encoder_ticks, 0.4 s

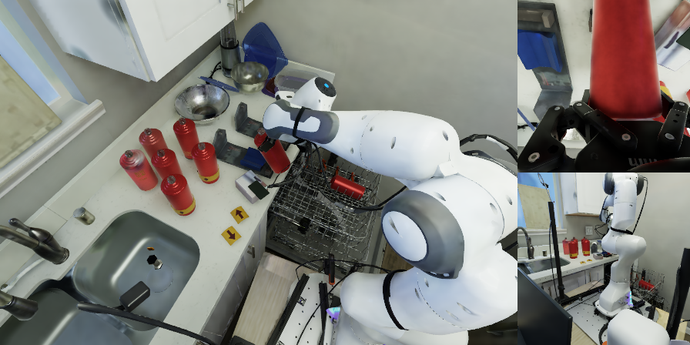R joints 4 3 47 -124 30 147 -64, 512 -376 163, 49 -1 -87, -3 100 -3, 85. Camera 249 197 878, 25 -50 -83, -89 -45 0
2090,2082,2579,633,2390,3726,1317,85

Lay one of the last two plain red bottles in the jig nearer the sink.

2273,2295,2493,904,1937,3497,1711,60
